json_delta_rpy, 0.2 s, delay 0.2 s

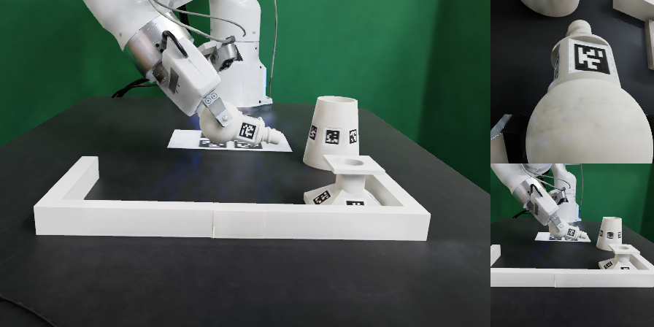R 434 -46 70, 19 65 -74, 94 10 33, 60. Camera 1092 -71 212, -95 9 -30, 8 100 5

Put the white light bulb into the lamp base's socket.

{"arm": {"position": {"x": 10.5, "y": 8.7, "z": 6.7}, "rotation": {"roll": -3.2, "pitch": -5.4, "yaw": 5.5}, "grip": 0.23}}
